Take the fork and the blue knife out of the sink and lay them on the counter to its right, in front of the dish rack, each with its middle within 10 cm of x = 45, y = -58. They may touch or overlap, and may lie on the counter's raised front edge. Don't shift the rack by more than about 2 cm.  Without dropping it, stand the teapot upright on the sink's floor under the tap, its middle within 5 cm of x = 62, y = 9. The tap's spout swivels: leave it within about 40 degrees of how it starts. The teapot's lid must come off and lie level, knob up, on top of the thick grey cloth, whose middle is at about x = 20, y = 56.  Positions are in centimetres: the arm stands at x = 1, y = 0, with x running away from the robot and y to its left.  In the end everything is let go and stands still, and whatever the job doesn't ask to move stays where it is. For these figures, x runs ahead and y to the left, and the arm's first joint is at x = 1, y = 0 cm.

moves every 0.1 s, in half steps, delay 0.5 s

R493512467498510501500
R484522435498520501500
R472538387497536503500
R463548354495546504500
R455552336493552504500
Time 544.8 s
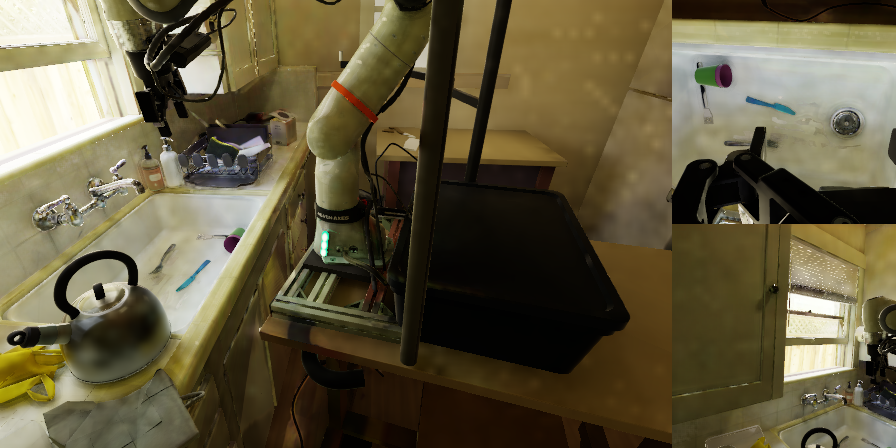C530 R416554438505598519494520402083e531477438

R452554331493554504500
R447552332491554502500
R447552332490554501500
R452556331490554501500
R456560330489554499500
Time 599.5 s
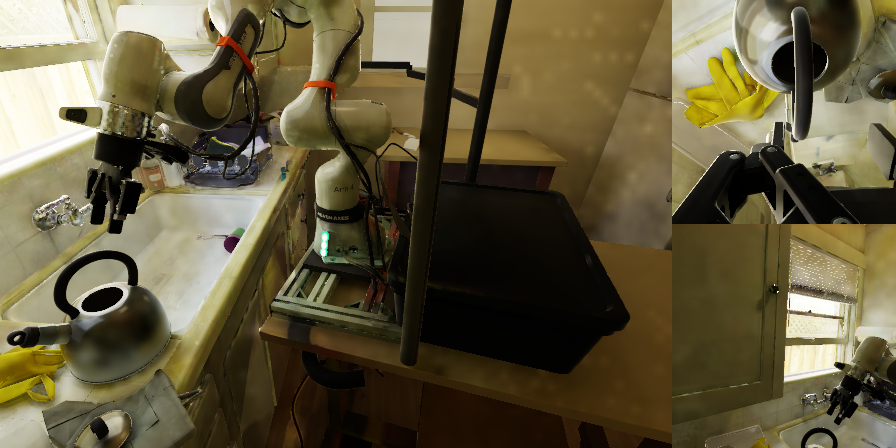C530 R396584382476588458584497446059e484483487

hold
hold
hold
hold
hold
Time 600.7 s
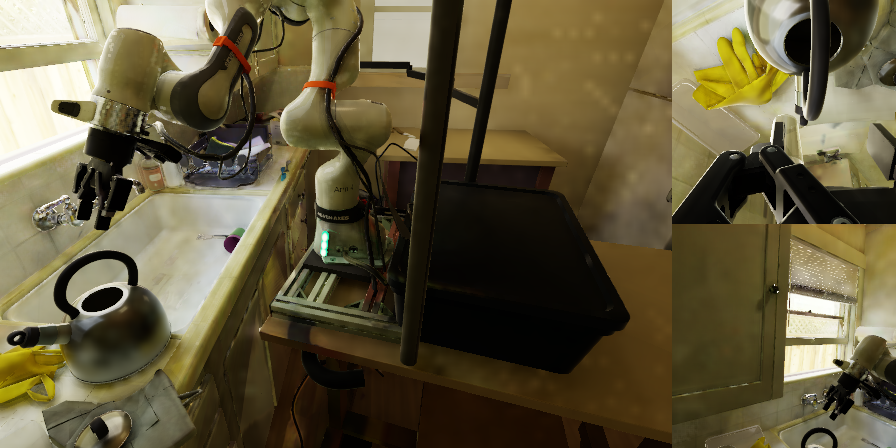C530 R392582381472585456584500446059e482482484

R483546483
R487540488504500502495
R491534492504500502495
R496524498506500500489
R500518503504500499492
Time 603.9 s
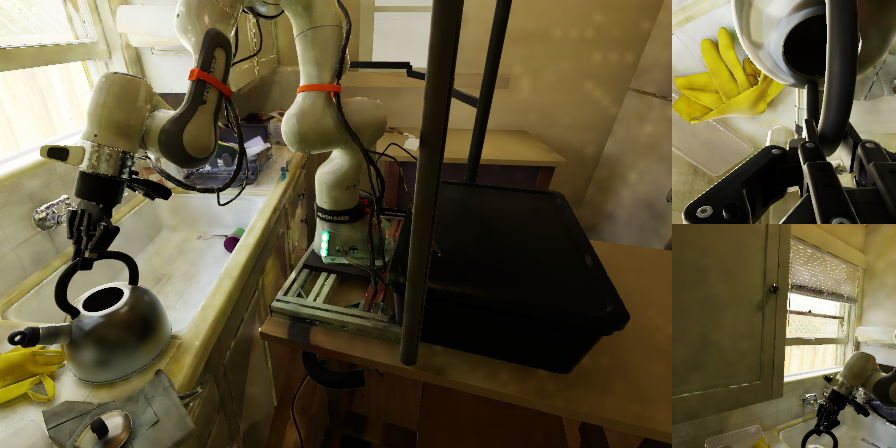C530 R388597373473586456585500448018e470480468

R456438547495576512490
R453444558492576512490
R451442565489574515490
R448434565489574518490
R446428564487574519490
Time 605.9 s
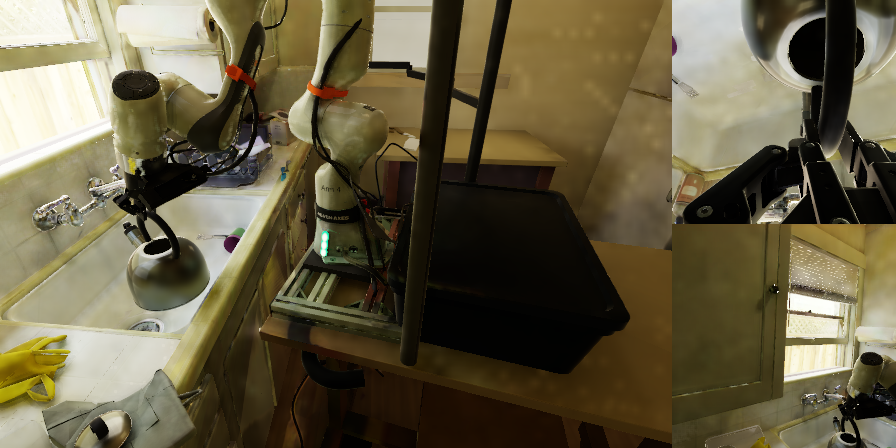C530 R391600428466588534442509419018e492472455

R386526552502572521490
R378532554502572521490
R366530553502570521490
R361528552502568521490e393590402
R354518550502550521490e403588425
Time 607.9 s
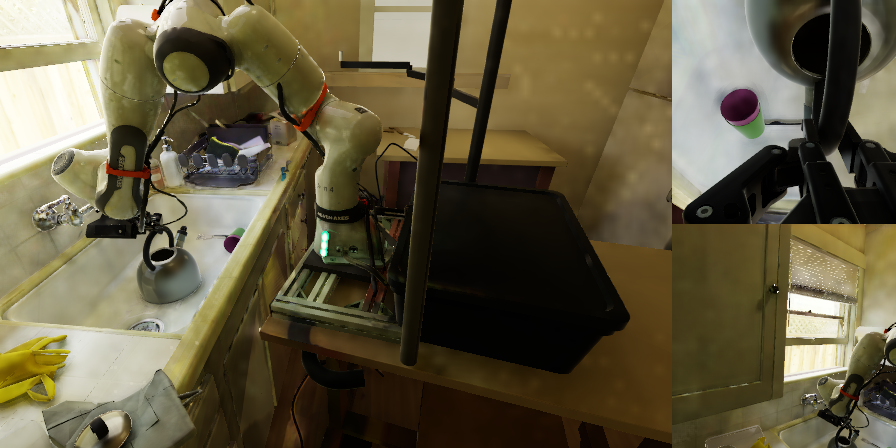C530 R365642476515584552402508516018e441508420

R414500473497490518490
R414504473497490518490
R414504473497490518490
R414504473497490518490
R414504473497490518490
R414504473497490518490
R414504473497490518490
R414504473497490518490
R414504473497490518490
R414504473497490518490
R425488477497490518490
R439470481497490518490
R436460483497490518490
R435450485497490518490
R423450484497490518490
R412450483497490518490
R409456483497490518490
R406462482497490518490
R406468482497490518490
R409474483497490518490
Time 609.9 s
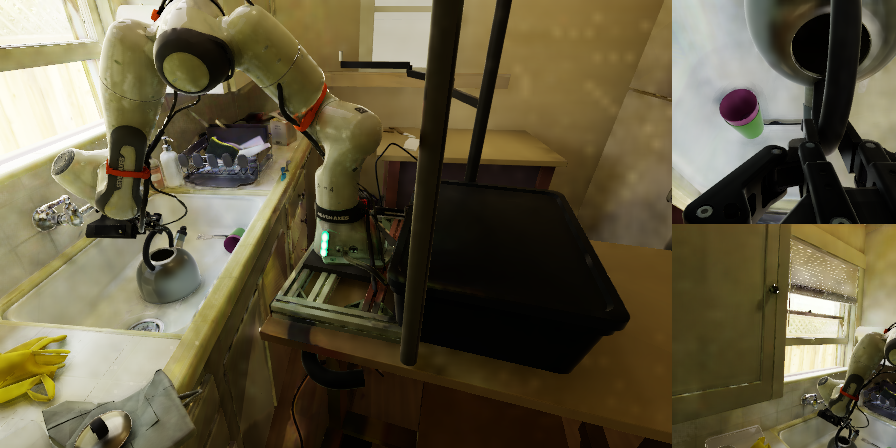C530 R365642476515584552402508516018e441508420

R411478481497490518490
R411482481497490518490
R414486481497490518490
R414490481497490518490
R414494481497490518490
R414498481497490518490
R414500481497490518490
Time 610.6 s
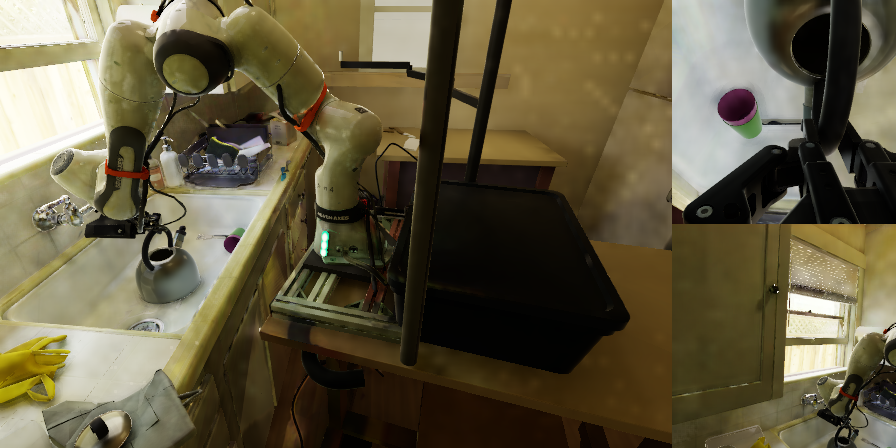C530 R364642476515584552401508515018e440509420

R414504481497490518490
R414504481497490518490e485532489
R414504481497490518490e485532489
R414504481497490518490
R500500500500500500490
R500500500
R500498500
R493496495
R488494492
R485492492
R478490487498496504490
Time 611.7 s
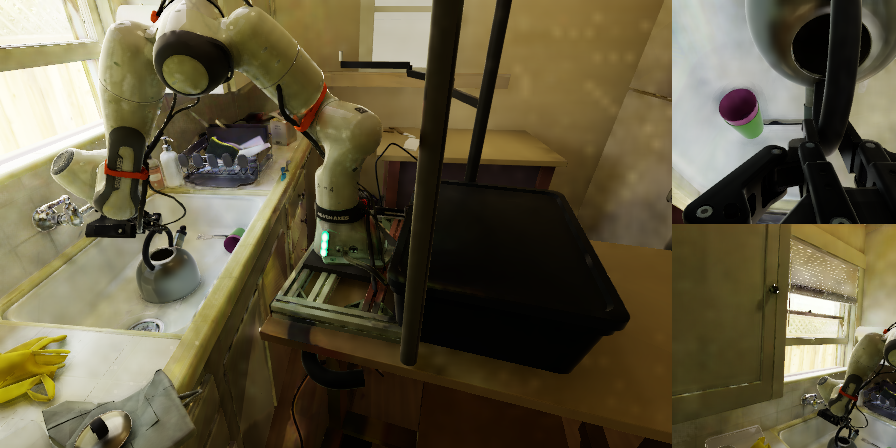C530 R365642477516584552402509516018e440509420

R473488484498496507490
R468484480496494508490
R466482479496494508490
R465480480496494508490
R465480480496494508490
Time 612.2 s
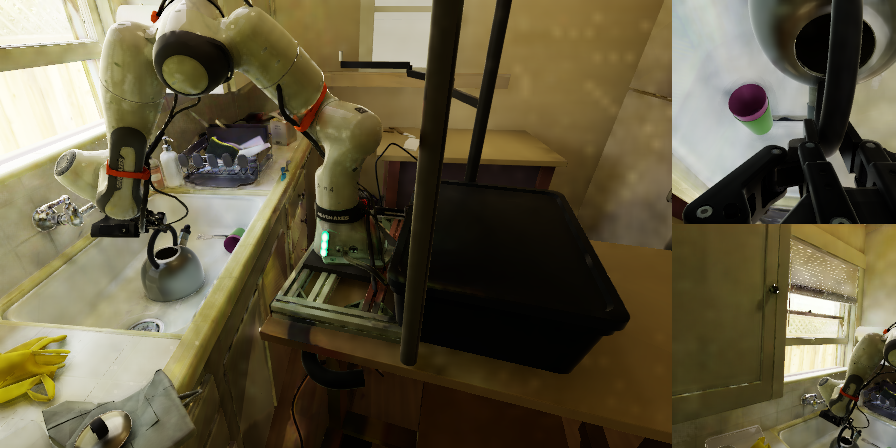C530 R368642479519583553402511518018e440509420

R463478479496494508490
R463476479496494508490
R461458473496486511490
R459442467496476514490
R449430459494466518490
R439418452494460521490
R422416451494458524490
R407414453492460525490
R399414458494464526490
R395414460494468526490
R398414463495470525490
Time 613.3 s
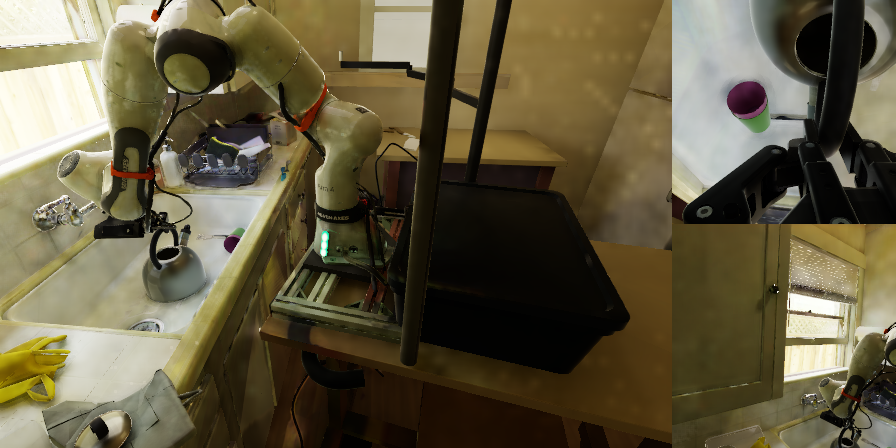C530 R368642478516583554401512512018e441508419

R408414468495476522490
R410414468495478522490
R410414468495480522490
R408414468495478522490
R408416468495478522490
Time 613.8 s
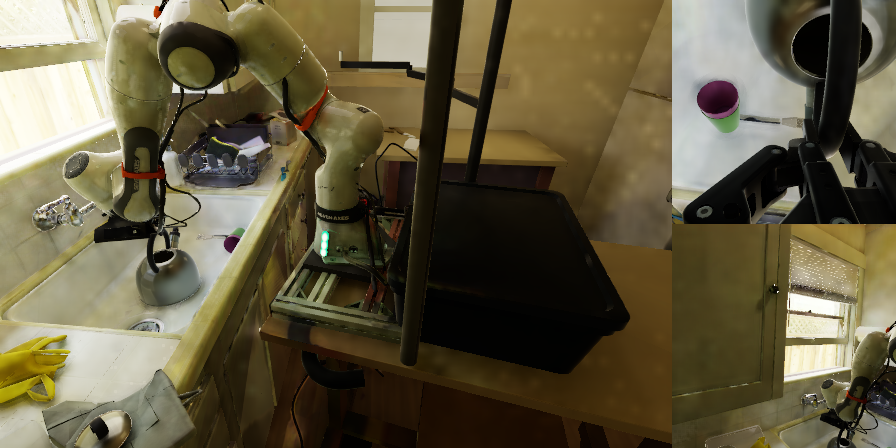C530 R365642474504584554400508495018e443506418

R408416468495478522490
R413416471497482521490
R417416473496484519490e524470503
R421416475497486518490
R421416475497486518490
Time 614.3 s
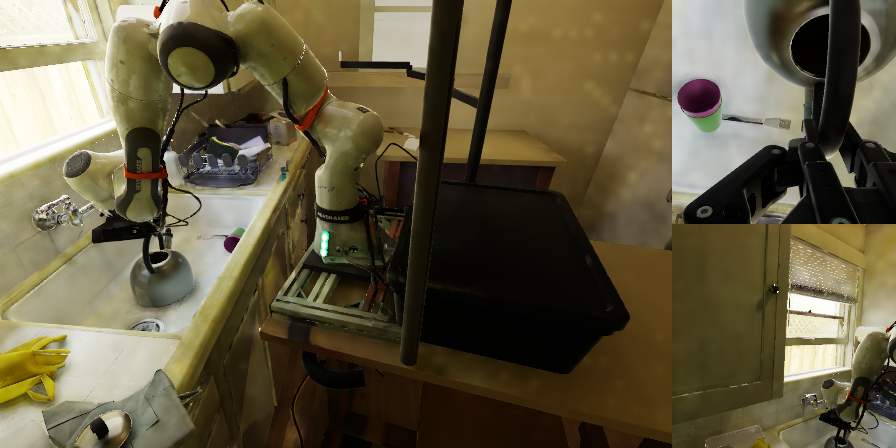C530 R361642472499585553401506488018e443506418

R423418474496488519490
R424420472496490519490
R434426475496492517490
R455444478496494511490
R478466487497498505490
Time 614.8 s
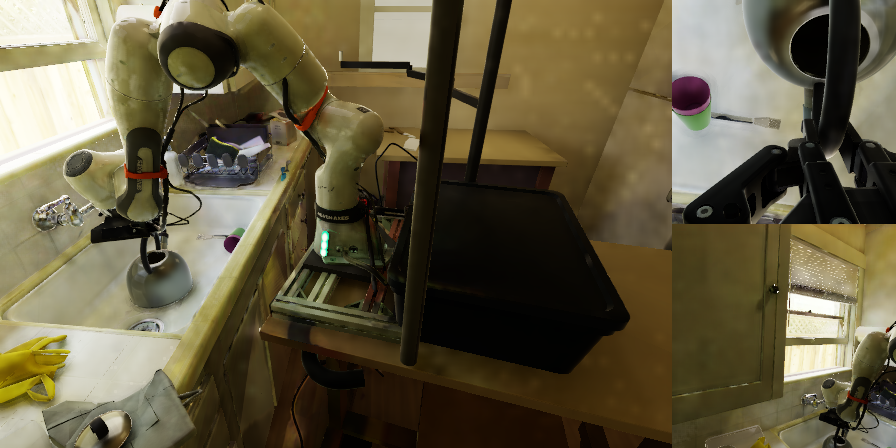C530 R359642472496585553401505484018e444506418

R496490498
R507504505
R509512508
R508512506
R504510505
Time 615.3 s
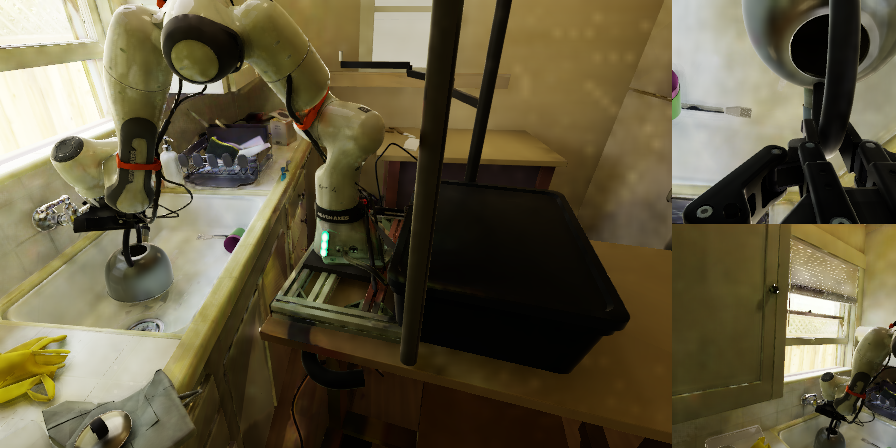C530 R350632469486585551402496479018e446503417

R500506503
R498504501
R497504500
R496502498
R496500498
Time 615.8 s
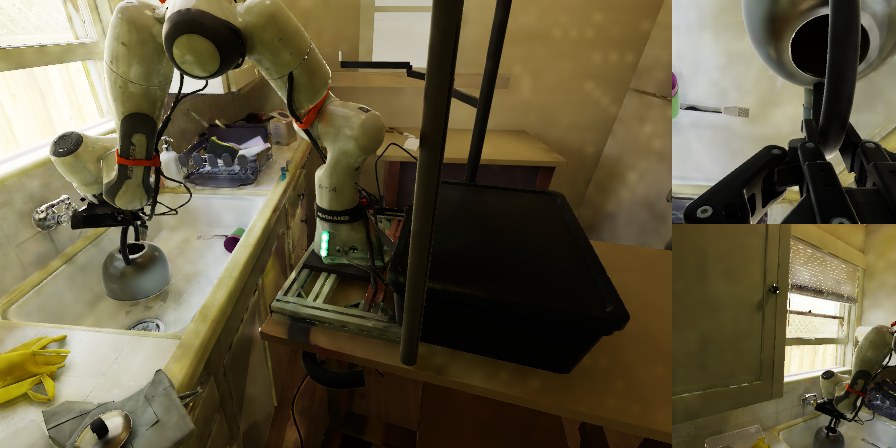C530 R350631468486585550402496479018e447502418

R494500500
R494498500
R496498501
hold
hold
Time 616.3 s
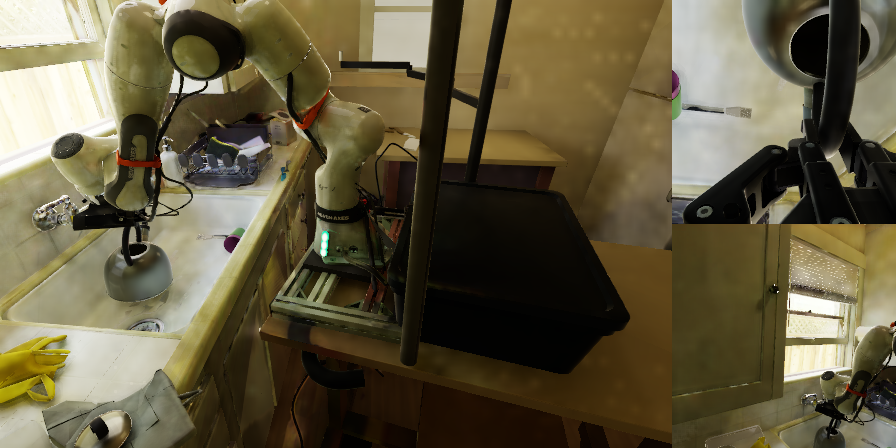C530 R351632469487585550402497480018e447502418

hold
hold
R498506501
R497512503
R495514504
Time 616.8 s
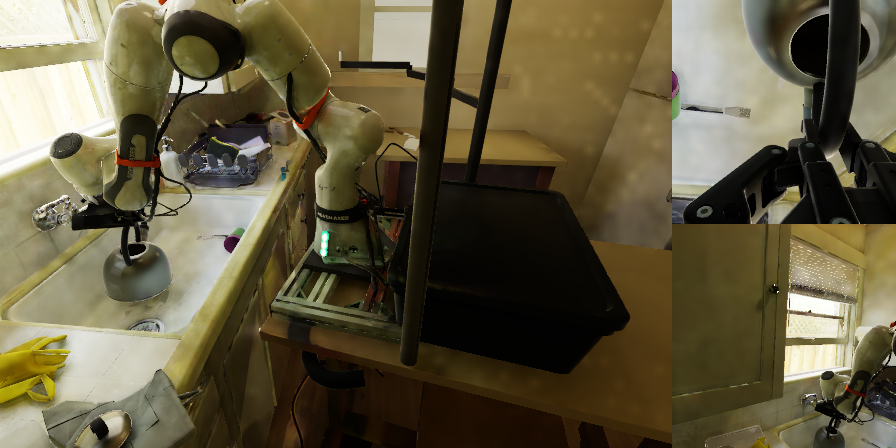C530 R350632469486585551402497479018e446502418

R495516507
R494518505
R494518505
R493518504
R491520502
R491518502
R490518501
R492518499
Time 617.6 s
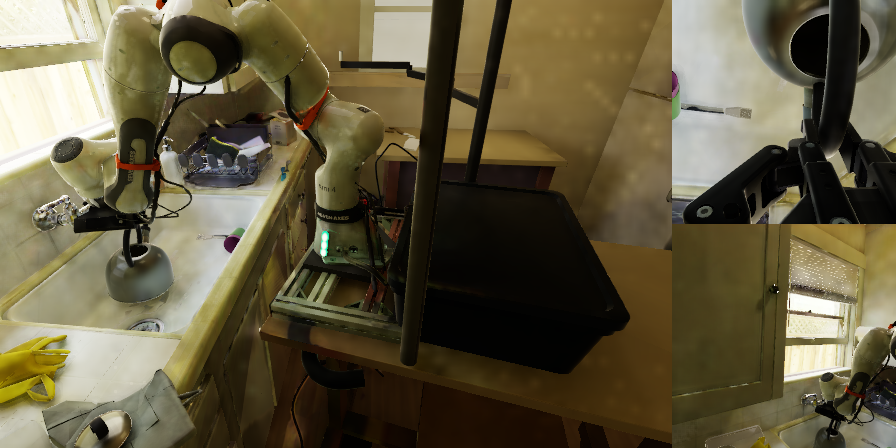C530 R350634470487585551402498480018e445504418

R490518498497500505490
R492518496497500505490
R493518495497500505490
R493518495497500505490
R493518495497502505490
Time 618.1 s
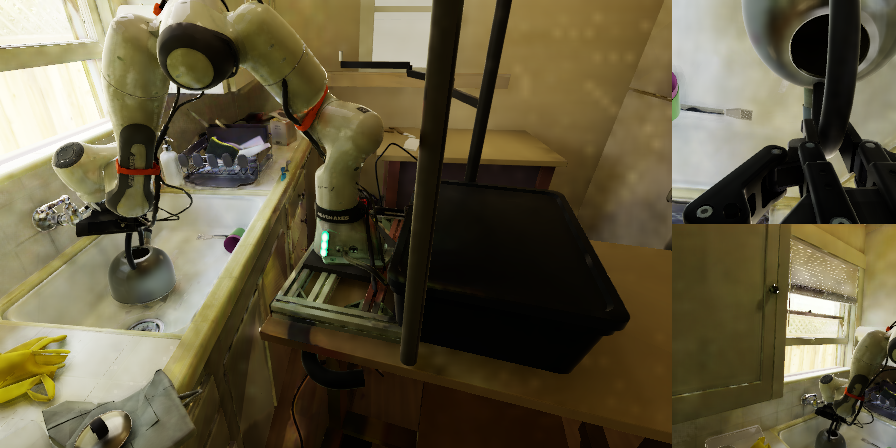C530 R350637471488585552402499479018e443506418

R493518495497502505490
R492518496497502505490
R492518496497502505490
R493518495495502507490
R495520497495502507490
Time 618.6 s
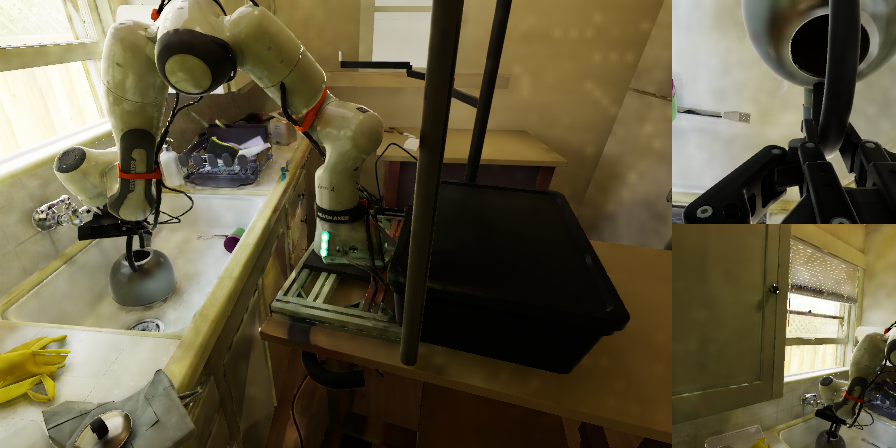C530 R349639471488585552402499478018e442508418

R496520495495502507490
R499518496497502505490
R502518496497504505490
R502518496497504505490
R503518495497504505490
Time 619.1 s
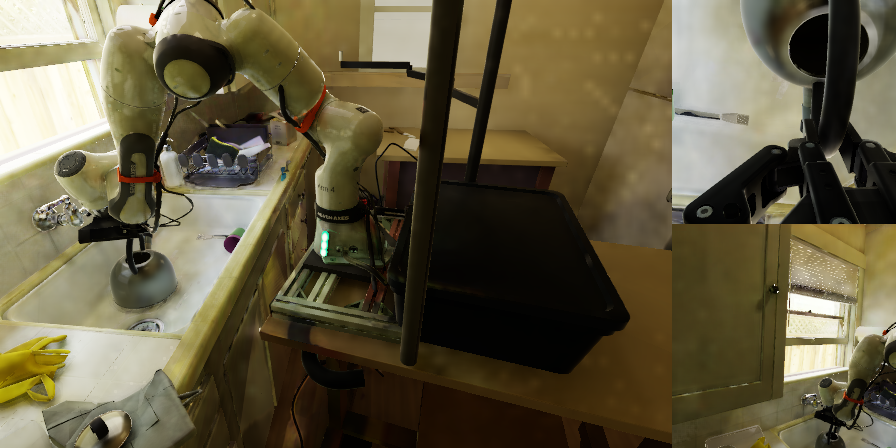C530 R349641471488584552402499478018e441510417

R503518495495502504490
R506516498
R509516498
R510514499
R513514502
R514512501
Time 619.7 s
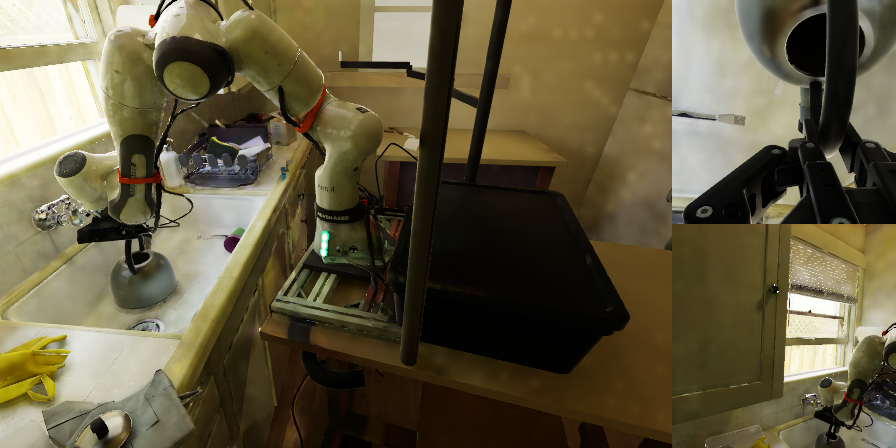C530 R348642471486584552402498478018e441510417

R515512503
R515512503
R515512503500502497537
R515512503500502497537
R515512503500502497537
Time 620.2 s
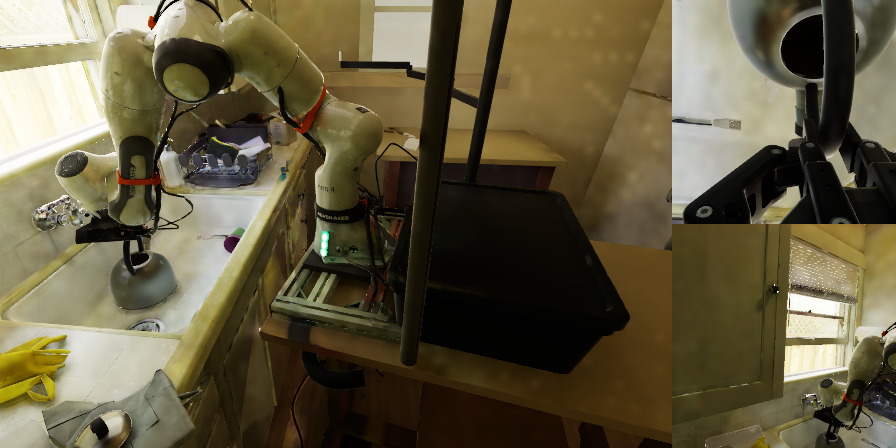C530 R347642470485585551402495479018e440511417

R508506501500500497528
R500496497500498500519
R495490494498498501510
R493488495
R496488495
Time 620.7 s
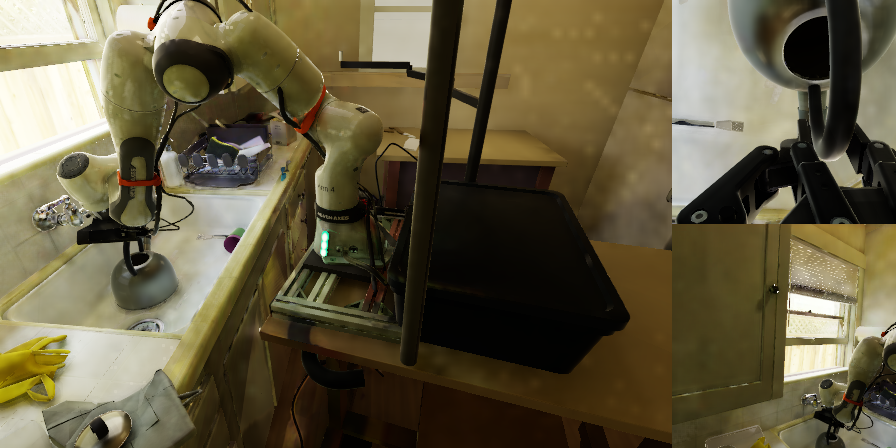C530 R348644471486585551402496480031e440511417

R497488497
R499490498
R500494500
R503496500
R504500502
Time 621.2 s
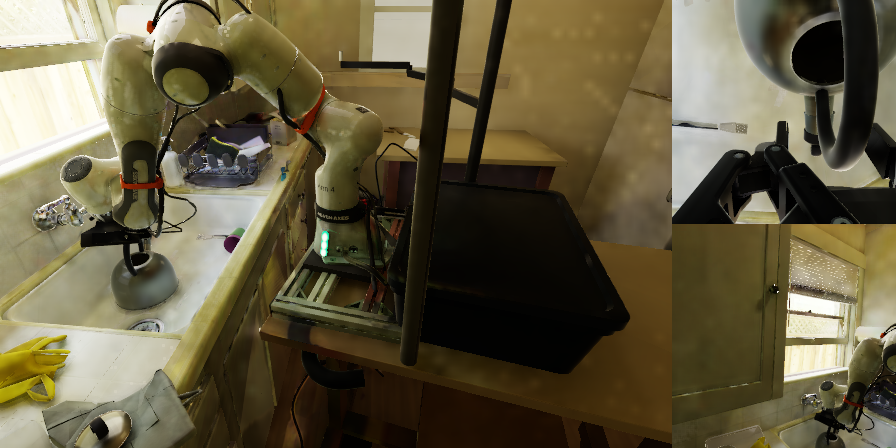C530 R349645471486585551402496480055e440512417

R505500503
R502478490
R499456477500498500500
R499434464501496502500
R502422456
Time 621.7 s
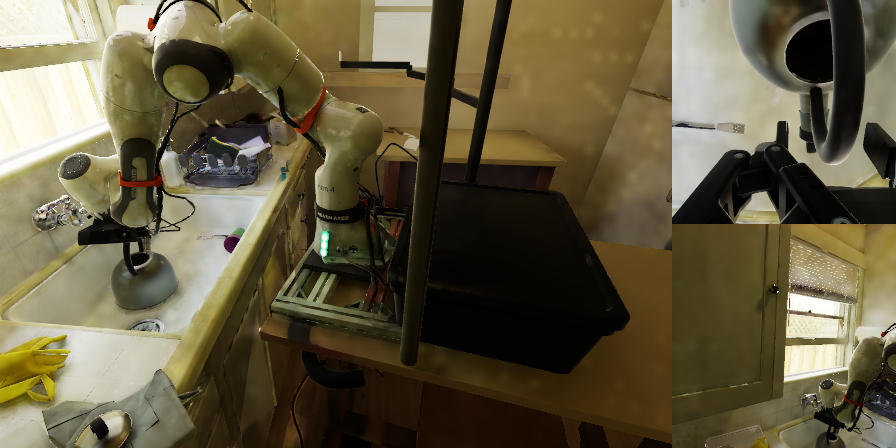C530 R348644470485585550402495480055e441510417

R514416449501496502505
R523414447502498499505
R544404437502500499518
R560396428502500499514e595422485
R564400427503502500521e597426488
R565410432503502500511
R549442456502504499509
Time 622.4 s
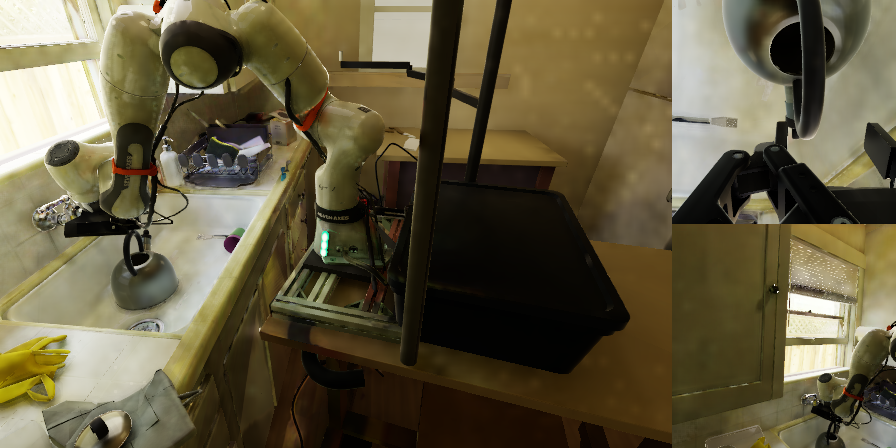C530 R346633463483585549403493478058e446504416

R533468483
R517486504
R506492513504504502500
R502494512505504503500
R500494506505504503500
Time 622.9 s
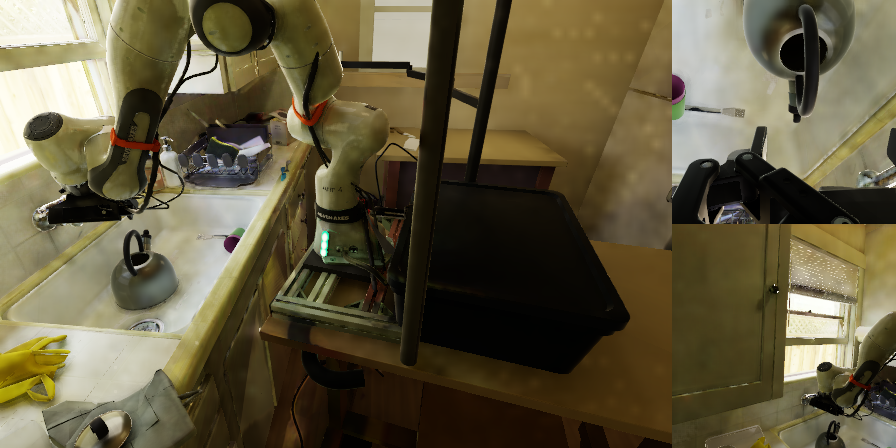C530 R354616449482585549403494476083e460493414

R500496503
hold
hold
hold
hold
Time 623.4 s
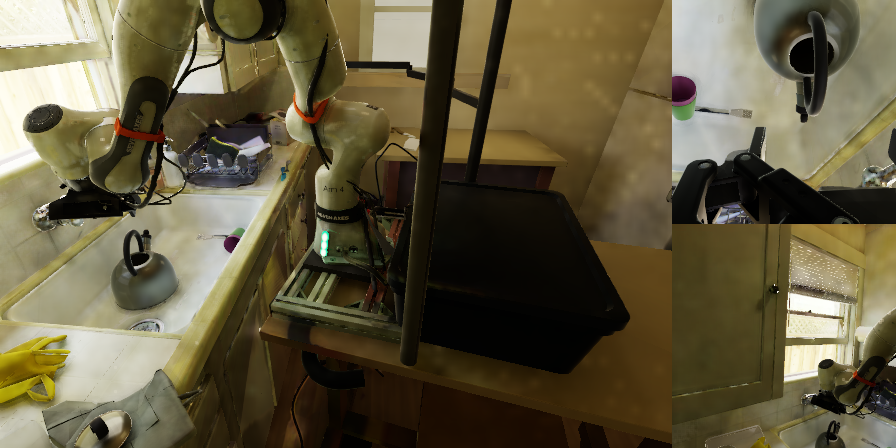C530 R357613448483586549403494477084e464489415

hold
hold
hold
hold
hold
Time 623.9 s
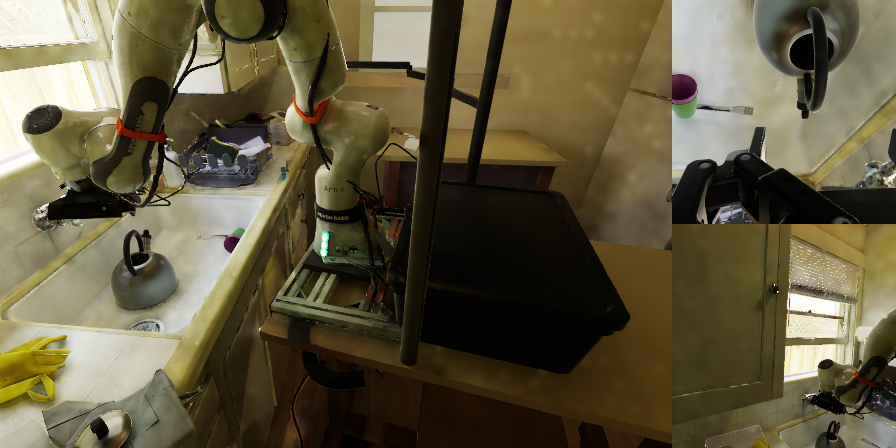C530 R357613448483585550403493478084e464489415

hold
hold
hold
hold
hold
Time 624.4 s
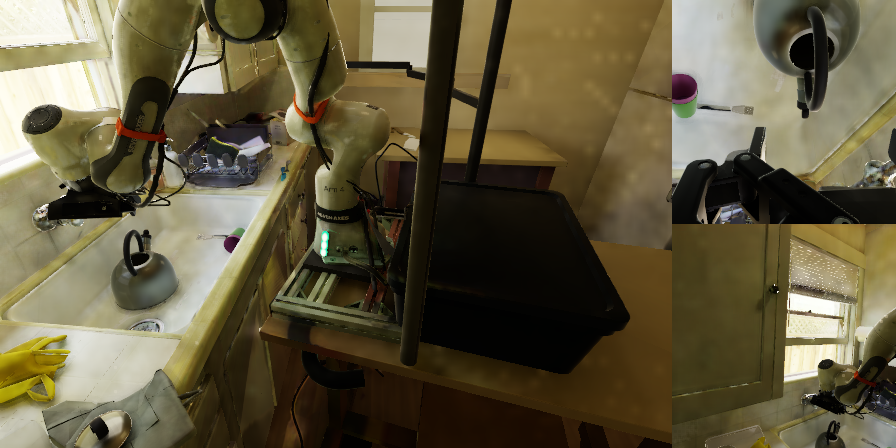C530 R357613448483585550403493478084e464489415

hold
hold
hold
hold
hold
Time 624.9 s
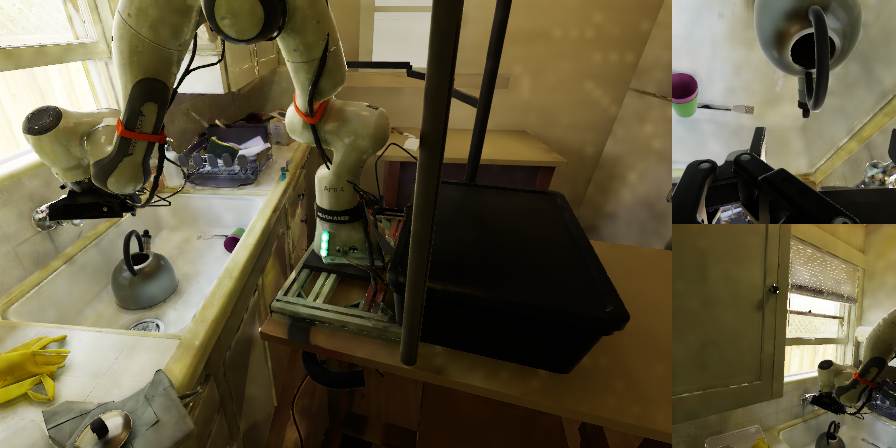C530 R357613448483585550403494478084e464490414

done
